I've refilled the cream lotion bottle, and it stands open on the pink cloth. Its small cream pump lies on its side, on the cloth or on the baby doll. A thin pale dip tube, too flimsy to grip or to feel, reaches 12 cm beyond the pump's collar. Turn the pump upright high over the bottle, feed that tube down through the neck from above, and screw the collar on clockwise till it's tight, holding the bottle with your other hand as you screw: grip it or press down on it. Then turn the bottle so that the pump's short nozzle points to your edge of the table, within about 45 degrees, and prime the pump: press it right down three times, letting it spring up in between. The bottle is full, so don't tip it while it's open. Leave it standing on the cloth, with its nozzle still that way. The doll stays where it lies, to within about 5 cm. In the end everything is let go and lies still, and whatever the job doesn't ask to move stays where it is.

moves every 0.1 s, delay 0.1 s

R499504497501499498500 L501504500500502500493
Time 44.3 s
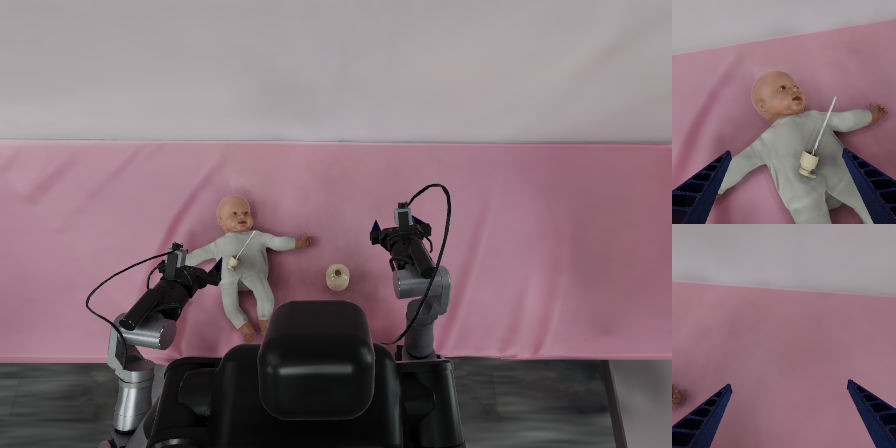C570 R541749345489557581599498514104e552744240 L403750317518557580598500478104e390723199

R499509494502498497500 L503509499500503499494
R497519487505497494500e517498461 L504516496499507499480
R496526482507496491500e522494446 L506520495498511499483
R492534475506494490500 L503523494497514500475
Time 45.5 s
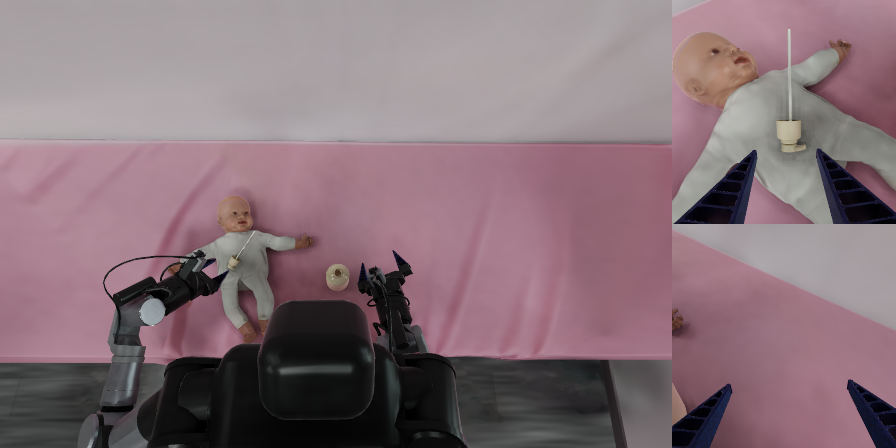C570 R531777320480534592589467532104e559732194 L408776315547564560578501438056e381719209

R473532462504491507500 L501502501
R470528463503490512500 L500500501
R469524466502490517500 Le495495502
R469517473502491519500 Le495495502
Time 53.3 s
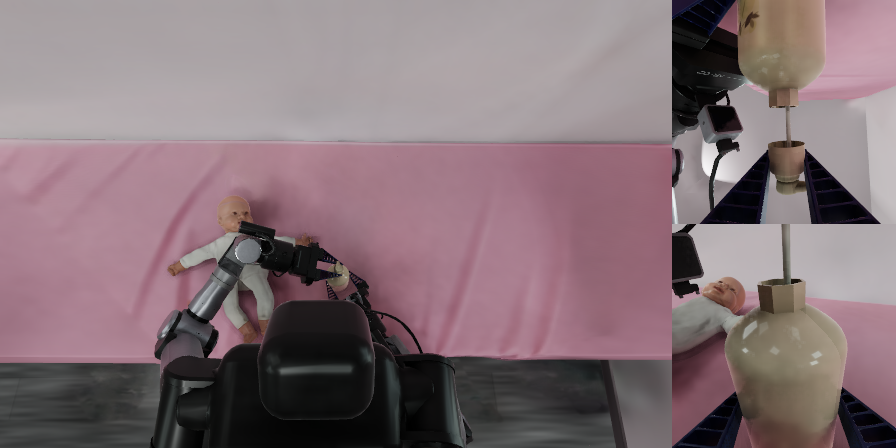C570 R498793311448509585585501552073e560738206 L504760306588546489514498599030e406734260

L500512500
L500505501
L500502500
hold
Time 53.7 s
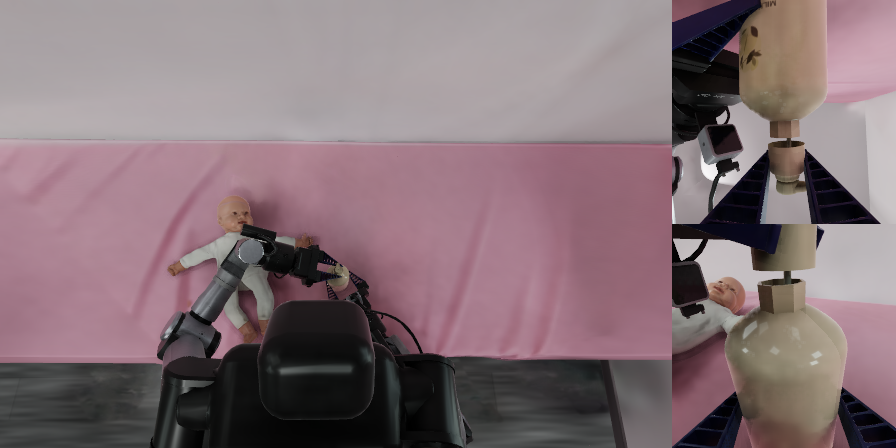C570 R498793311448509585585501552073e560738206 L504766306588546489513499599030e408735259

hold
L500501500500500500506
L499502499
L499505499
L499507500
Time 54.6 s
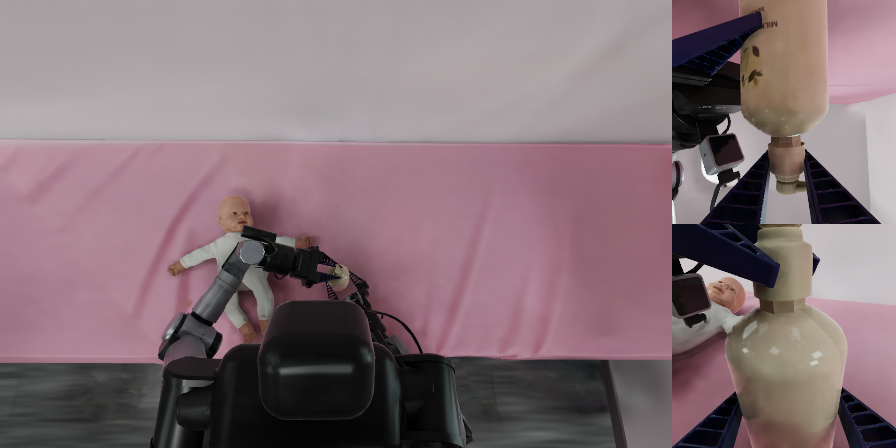C570 R498793311448509585585501552073e560738206 L503769306588546489513499599030e408736259

L500502500500500500529
L500501500500500500529
L500500500500500500518
hold
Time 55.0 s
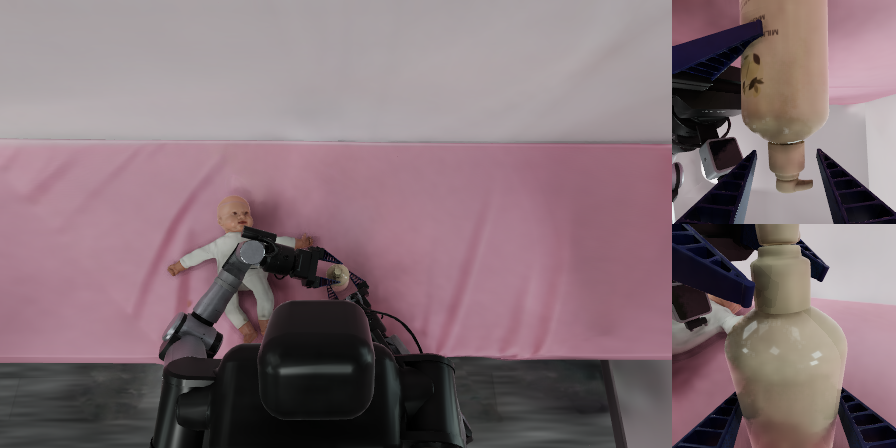C570 R498793311448509585585501552073e560738206 L503770306588546489513499599057e409736259

hold
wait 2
L500499500502502502500
L500498499503505504500
L500495500507510508500
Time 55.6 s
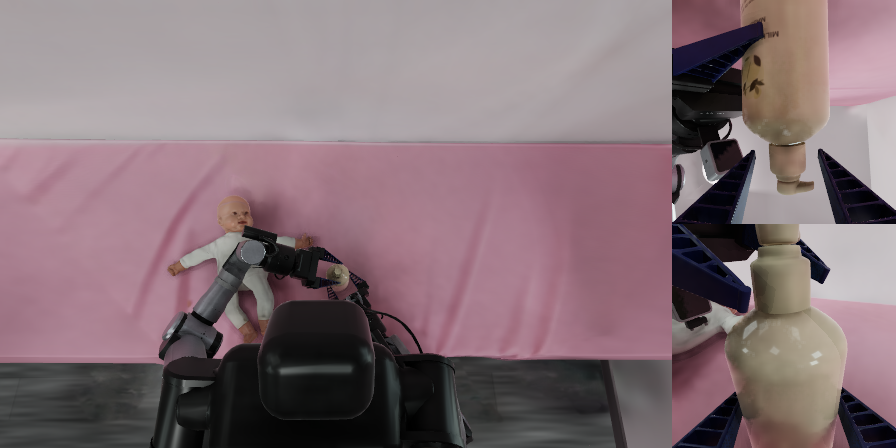C570 R498793311448509585585501552073e560738206 L503771306587547488514499599059e409736259

L499495501511513512500
L500493501513516514500
L500493500513517516500
L499494501513517516500
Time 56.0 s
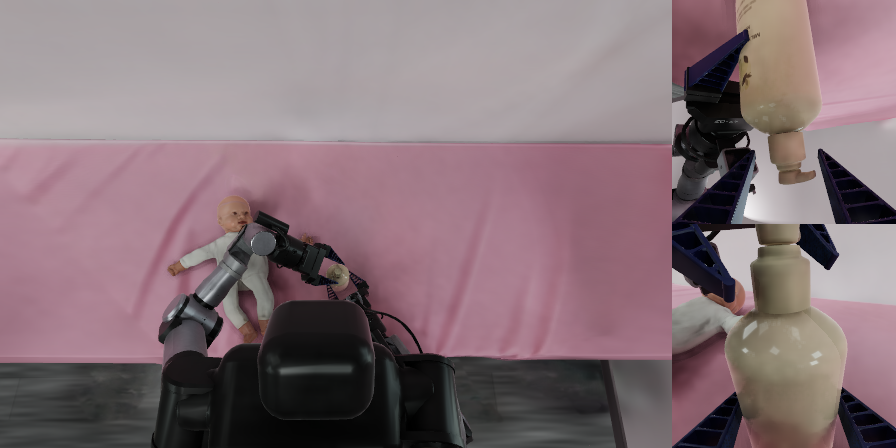C570 R498793311448509585585501552073e560738206 L503769305575563480533490594059e410730269

L499496501513518515500
L499498501514518516500
L499498501514518516500
L500499501514518516500
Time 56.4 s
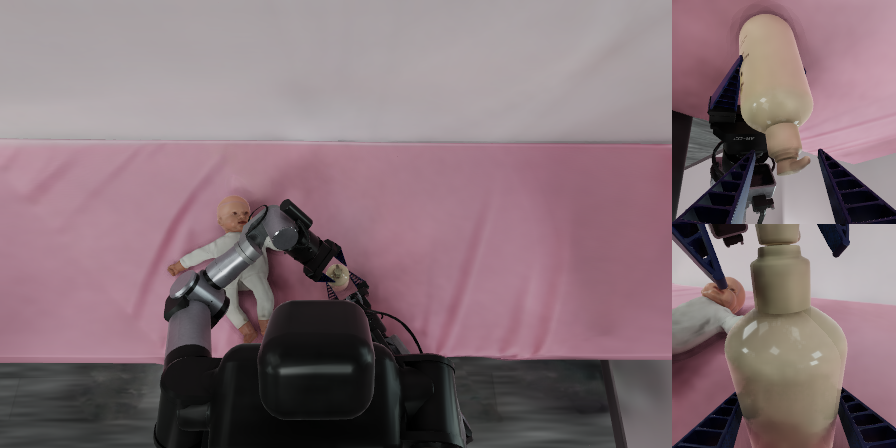C570 R498793311448509585585501552073e560738206 L502768305549585478562485577059e417719283

L499501502514518517500
L499502501514518517500
L499503502514518516500
L499504501513517515500
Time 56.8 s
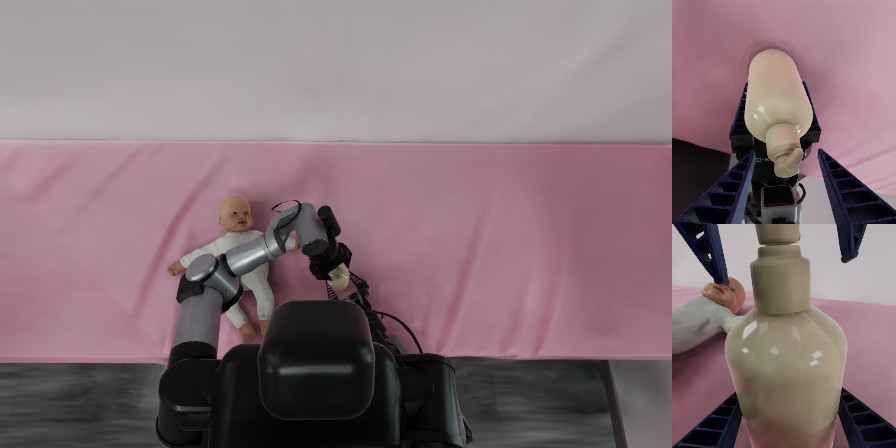C570 R498793311448509585585501552073e560738206 L501769306521597487583489555059e428710290

L498504501512515515500e525472512
L499503501508511511500e517472511
L498502504506507507500
L498501503503503503500
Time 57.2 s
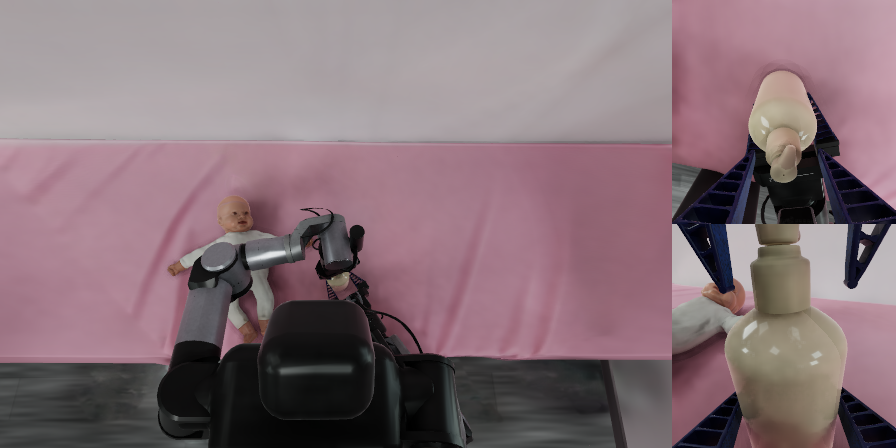C570 R498793311448509585585501552073e560738206 L501771306502600499593499537059e437702294

hold
hold
hold
hold
hold
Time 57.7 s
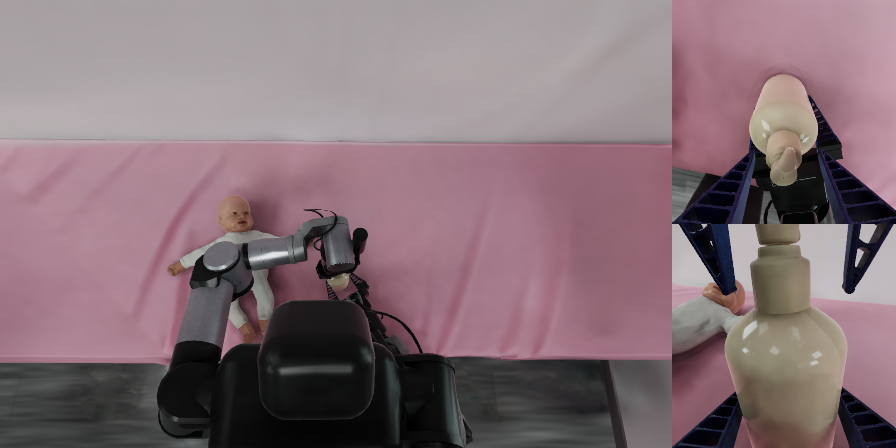C570 R498793311448509585585501552073e560738206 L501771306500600500593500536059e438701294

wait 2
L499500500500494500495
L499500500500488500495
L498500499500486500492
L498500499500486500492e496491503
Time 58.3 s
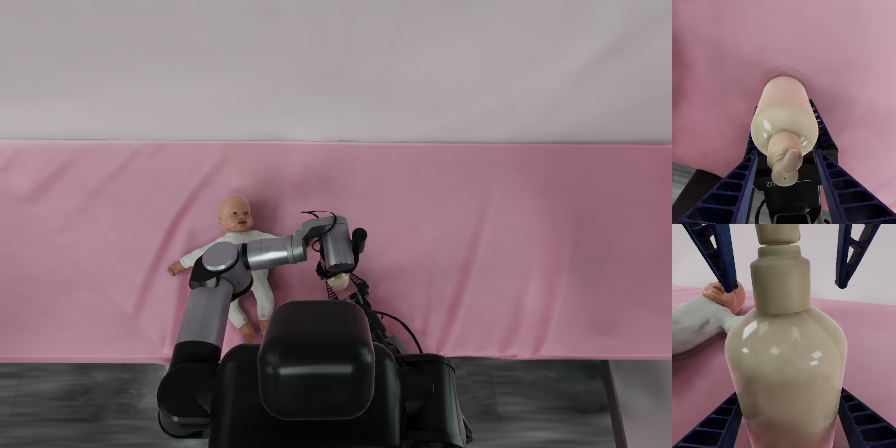C570 R498793311448509585585501552073e560738206 L500771306500600501589500546054e437701295

L499501499499493500492e497490504
L499500501500499500492
L500500500500500500492
L501500499500500500492
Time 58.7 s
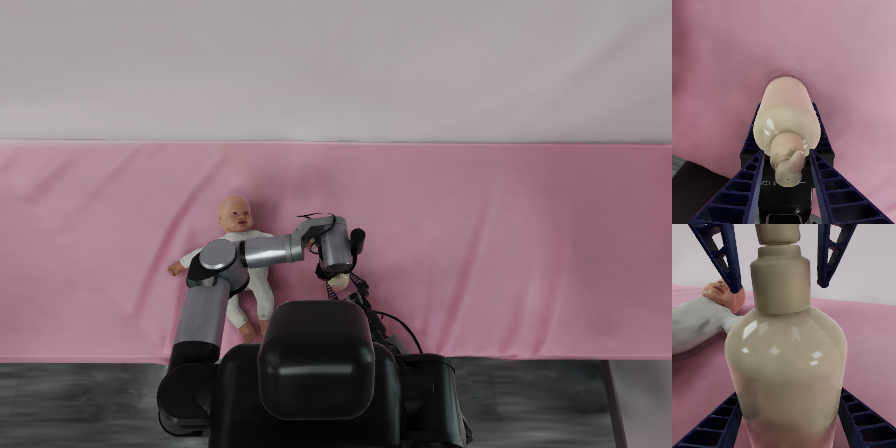C570 R498793311448509585585501552073e560738206 L500771306500600501584500554042e436699295

L501501499500500500492
L501501499500500500492
L501500500500499500492
L500500500500500500492
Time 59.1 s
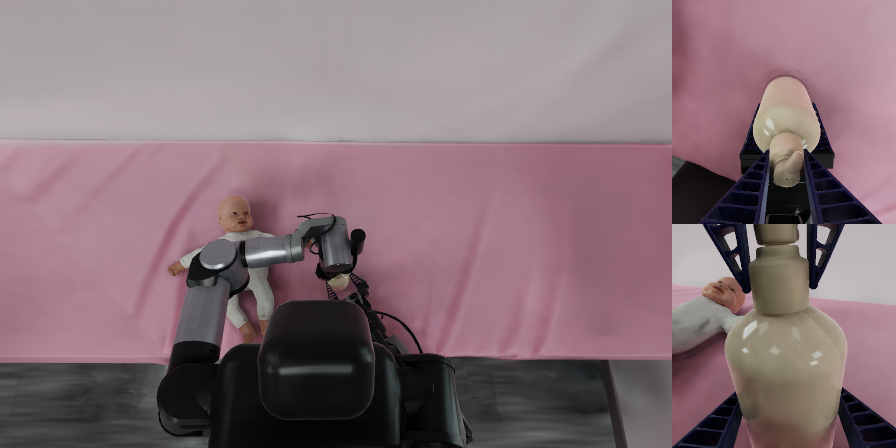C570 R498793311448509585585501552073e560738206 L500771306500600501584500554032e436699295

L500500500500500500495
L500500500500500500495
L500500500500509500506
L500500500500519500500
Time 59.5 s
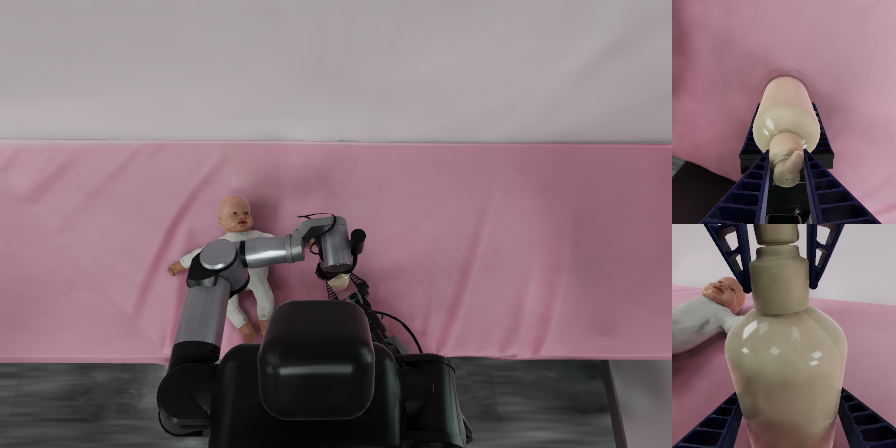C570 R498793311448509585585501552073e560738206 L500771306500600501584500554031e436699295

L500501500500531500500
L500501500500541500500
L500501500500542501500
L499501500500542501500
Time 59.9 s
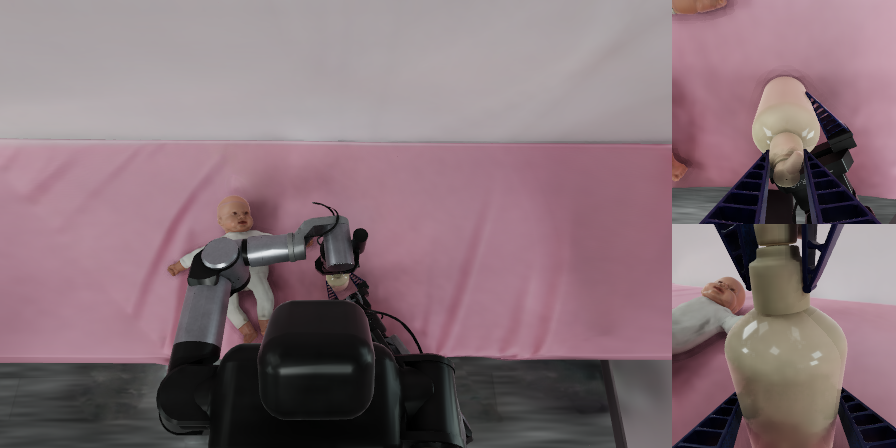C570 R498793311448509585585501552073e560738206 L500771307501600501599499510031e438697296

L499501500500543500500
L500501500500542500500
L500501500500542501500
L499500500500543501500
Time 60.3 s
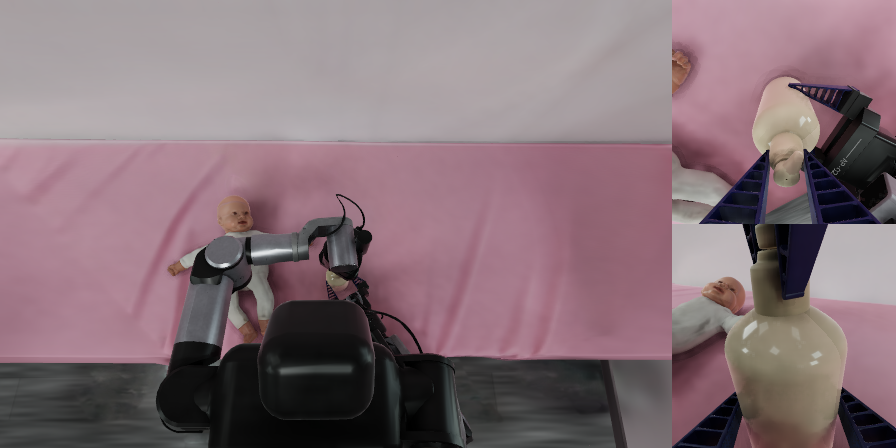C570 R498793311448509585585501552073e560738206 L500772308501600501580500440031e440695296

L499500500500533500500
L500500500500523500500
L500500500500512500523
L500500500500502500523
